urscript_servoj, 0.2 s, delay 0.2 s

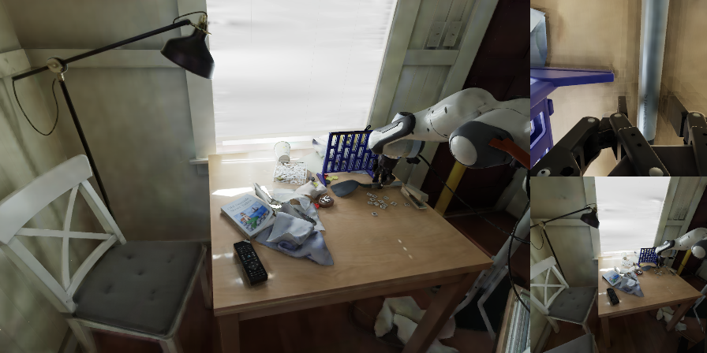R joints -21 61 -24 -74 31 137 -110, 606 -481 22, 12 -8 -99, -82 56 -14, 44. Camera 283 604 671, 58 -62 -53, -71 -70 3
servoj([-0.3656, 1.0619, -0.4242, -1.2891, 0.5453, 2.3971, -1.9114])
rq_move(128)

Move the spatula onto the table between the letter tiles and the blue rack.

servoj([-0.3202, 0.9315, -0.4703, -1.3787, 0.5161, 2.3450, -1.9033])
